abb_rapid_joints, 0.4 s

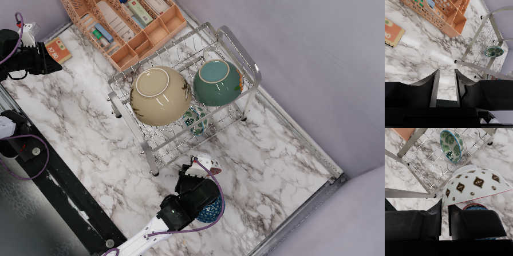R joints -4 80 71 -40 -39 -23, 343 -227 223, 53 60 -60, 63 -75 -19, 9. L joints 20 52 59 -50 19 -29, 250 324 241, 75 -5 -65, 42 -73 54, 35. Camera 222 -401 1592, 16 19 -97, 75 -66 0
T_ROB_R: MoveAbsJ [-4.1,80.3,71.0,-40.1,-39.0,-23.3], vmax, fine, tool0;
T_ROB_R: g_MoveTo 8.5;
T_ROB_L: MoveAbsJ [20.3,52.1,58.6,-49.6,18.7,-29.1], vmax, fine, tool0;
T_ROB_L: g_MoveTo 34.9;

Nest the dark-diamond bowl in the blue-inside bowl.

T_ROB_R: MoveAbsJ [-3.9,81.2,77.6,-59.6,-24.6,-45.3], vmax, fine, tool0;
T_ROB_R: g_MoveTo 0.0;
T_ROB_L: g_MoveTo 35.5;
